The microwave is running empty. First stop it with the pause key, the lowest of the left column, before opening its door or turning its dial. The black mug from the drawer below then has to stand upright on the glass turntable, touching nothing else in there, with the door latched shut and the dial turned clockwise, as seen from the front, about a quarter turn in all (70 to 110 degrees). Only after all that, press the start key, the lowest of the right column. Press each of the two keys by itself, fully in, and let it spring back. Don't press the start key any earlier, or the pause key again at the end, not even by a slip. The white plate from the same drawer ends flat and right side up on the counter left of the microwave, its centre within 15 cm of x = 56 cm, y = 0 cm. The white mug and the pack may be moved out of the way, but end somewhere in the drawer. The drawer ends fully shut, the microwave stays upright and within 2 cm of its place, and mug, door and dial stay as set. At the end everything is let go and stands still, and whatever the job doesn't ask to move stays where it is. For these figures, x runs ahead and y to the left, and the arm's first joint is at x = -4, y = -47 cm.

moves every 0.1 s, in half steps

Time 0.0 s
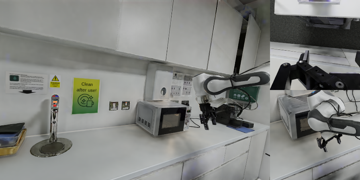C506 R628568450535593491421525444088e695487380

R502506516491510510460
R504510533479520519460
R510520565460536537460
R512528592447548551460
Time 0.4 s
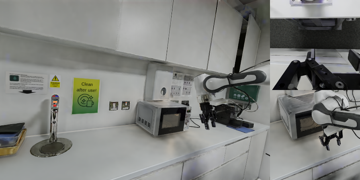C506 R629569453524595478413511452062e695487384

R512532615435558559460
R508532628430562563460
R502530634431564565460
R500528633430566563462
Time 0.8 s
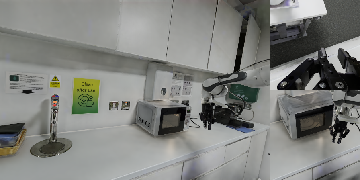C506 R633575470480582447406469487025e691486400

R500524629434568562471
R500520629439572558480
R502516628444578556489
R504512627447582552500
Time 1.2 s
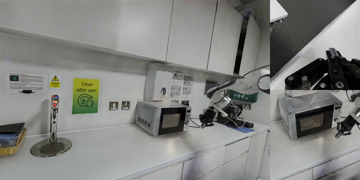C506 R633579488435552445425445537000e689489420

R507510624449584552500
R509510623449586552500
R510510616448590550500
R511512613448592548500
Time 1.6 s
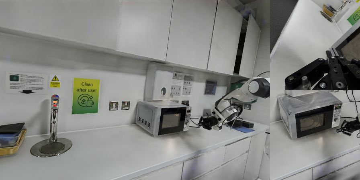C506 R634582507405519474468444576000e691494432

R513512611450594543500
R514514610452598536500
R514514608452600531500
R514512604451602529500
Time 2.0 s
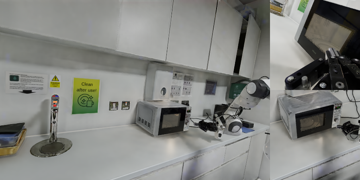C506 R636586527403498523522462590000e691495434

R512510594451600529500
R511506586453598529500
R509502569456586525500
R510500558462574523500
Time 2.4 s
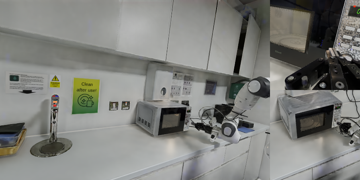C506 R637589542427495568568486572000e687493430

R511494541469556519500
R512494532476542516500
R513492517485524510500
R512492508490514506500
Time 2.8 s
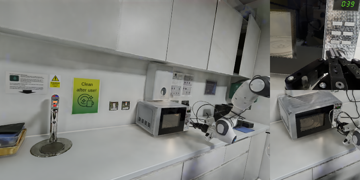C506 R638590547443499582582497557000e685492427

R508490503493506505500
R505490502494504502500
R504490500494504502500
R503488501494504502500
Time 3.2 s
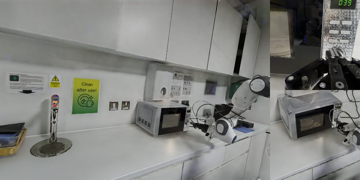C506 R639590547444500583583499556000e685492427

R500488500
R497490499
R497496499
hold
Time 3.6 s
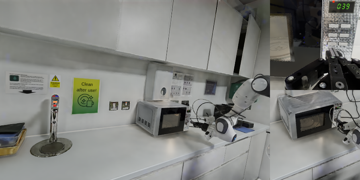C506 R639588547445500583583500555000e685491425

R500504500
R500504500
R500504500
R500504500
R500504500
R500504500
R500504500
R500504500
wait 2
R498504505
R496506512
R493506516502498499500
R491504521
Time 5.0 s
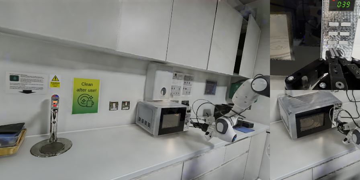C506 R639589547445501583583500555000e685491426

R488504526
R488504526503496501500
R487504528
R487504528
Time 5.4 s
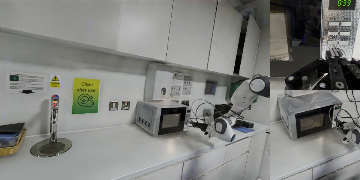C506 R638589550445501583583500555000e684492427

R487504527
R487502527
R485502527
R487502527
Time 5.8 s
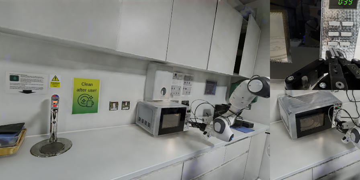C506 R637590552444500583583500556000e683493429

R487502527
R487502527
R487502527
R487502527
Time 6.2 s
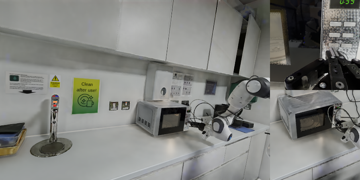C506 R635590554444500583583500556000e683494431

R485502529
R487502528
R487502528
R487502528
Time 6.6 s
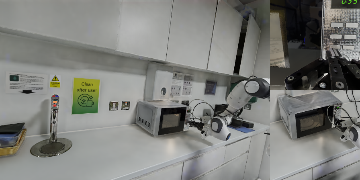C506 R634590556444499583583500557000e682495433

R490502525
R490502525
R490504525
R489504528e506510521
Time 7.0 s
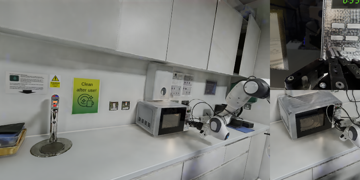C506 R633590558443499582582500557000e682496434

R488504530e504512522
R500500500
hold
hold
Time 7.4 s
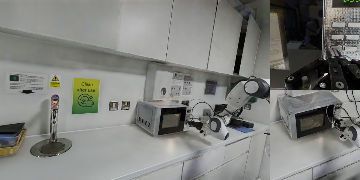C506 R633590558443500582582501557000e683496434

hold
R503498503
R503498503
R503498503
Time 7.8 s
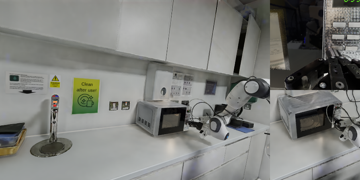C506 R632590557443500582582501557000e683496434

R503498503
R503498503
hold
hold
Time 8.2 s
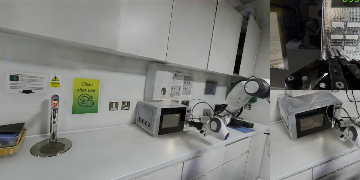C506 R633590558444500583583500556000e683496434

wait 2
R496498506
R493498509
R491498514
R487498518
R487498518
R487498518
R487498518
R487498518
R487498518
R487498518
R487498518
R487498518
R501498497
R517500476
R529504459498498501500
R542506441495496498500
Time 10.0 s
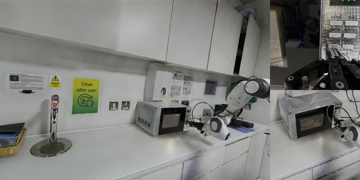C506 R635591557444501583583500556000e684495434

R541524446485490489500
R537538458476486481500
R533560479461480470500
R528576496452474465500
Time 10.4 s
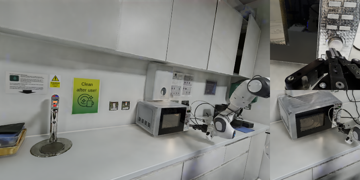C506 R640599551439520576578497563000e685494431

R521572509455476466500
R514568520461480470500
R500560528471488481500
R487556533479494491500
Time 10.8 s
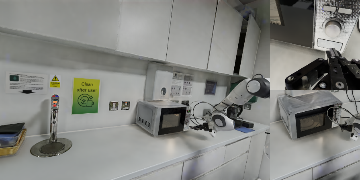C506 R644605554437542565571496571000e685495433

R473548536486496497500
R465542537489498500500
R462532536492498501500
R464526535493498503500
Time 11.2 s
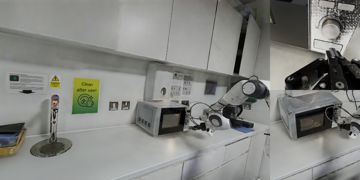C506 R641608559437544564570497571000e684498438

R465522533493498503500
R467520532494500502500
R467520532494500502500
R464518535494500502500
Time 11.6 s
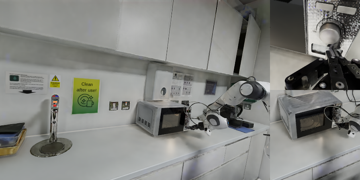C506 R640609562438545564570497571000e683500441

R467516530495498504500
R467512526495498504500
R472510522496498506500
R472508517496498506500
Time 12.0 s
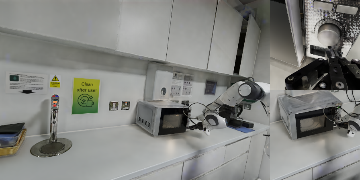C506 R639610564438546563570497571000e682501442

R474506516498498505500
R473506514
R473506514
R473506514
R486498492
R499492470
R514484447
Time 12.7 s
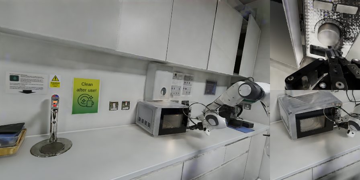C506 R639610563438546563570497571000e682500441

R529476425
R544468414503494501540
R555462410507492497540
R583460399517484487540
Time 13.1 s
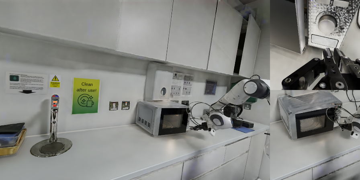C506 R647608556440548564570494571016e685496434

R608462390526476477540
R626462383532472471540
R634460380535470469540
R631466379536468467540
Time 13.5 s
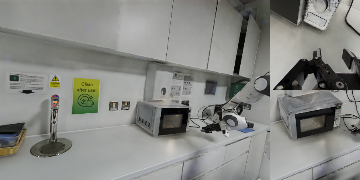C506 R669603544442550564558470576051e691490423

R627470378538468466540
R620492383540468463532
R617510386540468463524
R613536392541470463515
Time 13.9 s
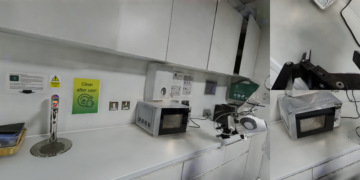C506 R693603531446552566537443574085e697487412

R611552399543472462507
R604566413545472461500
R597576424544474459500
R573590451540476463500
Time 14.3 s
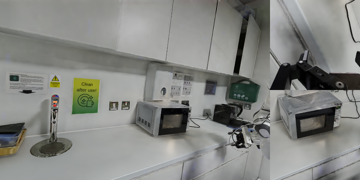C506 R713611519451549572512422561088e702488413

R551600472535478467500
R526612501534480472500
R514622525533484474500
R508628538532486477500
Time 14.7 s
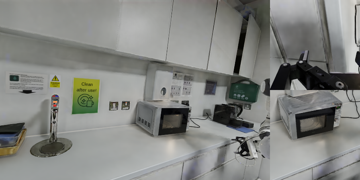C506 R719625517453545576492412548088e706493427

R506632545532488477500
R504614539525490482500
R502594533520492486500
R500558523515494494500
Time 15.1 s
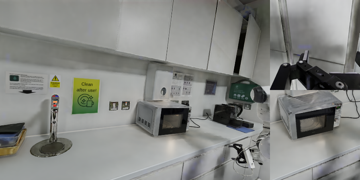C506 R720641522453542578480409537088e709503444

R500528517512496498500
R500508511509500501500
R500498506508502503500
R497494503506502504500
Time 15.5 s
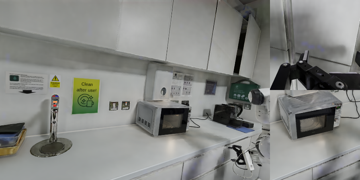C506 R720643523453542578478409535088e710507448

R494494502506500504500
R496498500
R497502497
R499504496
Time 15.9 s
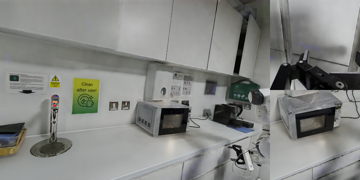C506 R720643524452539579479408533088e711507449

hold
hold
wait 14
R490498508
R482500515
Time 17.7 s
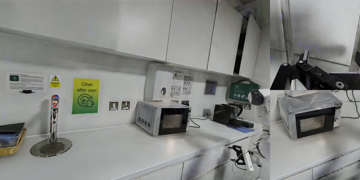C506 R720643524452539579479408533088e711507449

R474502523
R470504529
R469508531498502501500
R474510532
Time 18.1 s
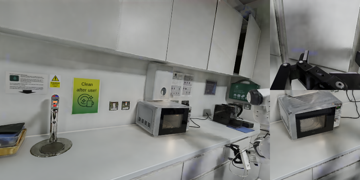C506 R715642527452537579480407532088e709507450

R477516530
R483520528495502498500
R487526527492502497500
R488530526492500497500
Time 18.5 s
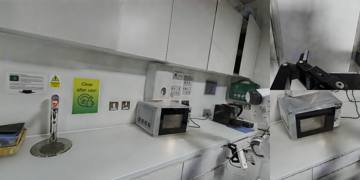C506 R713643529453537580480407532088e708508450

R490532525492500497500
R493536522490500497500
R498540516490500497500
R500544511488502496500
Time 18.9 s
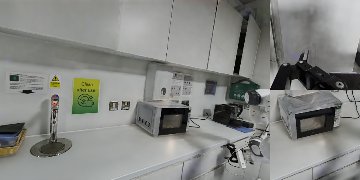C506 R712644531452539579479408533088e707509452

R505548502485502495500
R509550495485502495500
R520548475482502492500
R531548454477502490500
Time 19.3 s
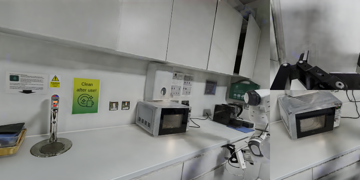C506 R712645531453540579478408533088e707509452

R543548434474502488500
R555548415469502486500
R568548392466504485500
R576548379464504484500
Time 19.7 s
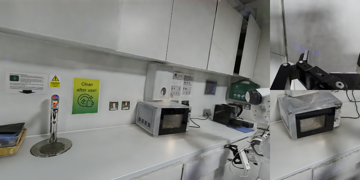C506 R716645525453545576474411538088e707506449

R586546360463506482500
R593544346461506483500
R598544336461506481500
R602544330461506481500
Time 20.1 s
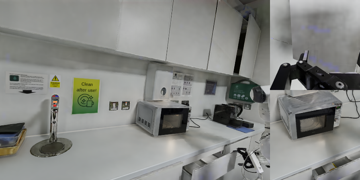C506 R726645509456555571469417546088e708501442

R602542330461506481500
R599542333461506481500
R588542350463506482500
R578542367466506485500
